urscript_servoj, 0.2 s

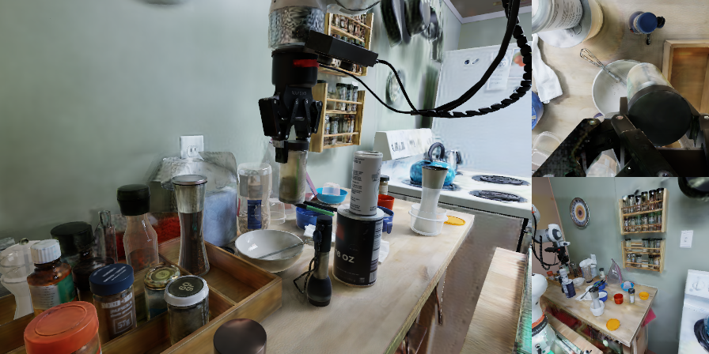R joints 33 -1 7 -123 -2 122 40, 411 344 245, 1 -2 -100, -1 100 -2, 50. Camera 110 721 313, 68 -70 -22, -72 -70 2
servoj([0.5767, -0.0151, 0.1275, -2.1383, -0.0312, 2.1356, 0.7022])
rq_move(110)

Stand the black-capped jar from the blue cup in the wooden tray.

servoj([0.6049, 0.0890, 0.1544, -2.0307, -0.0261, 2.1334, 0.7602])
rq_move(173)
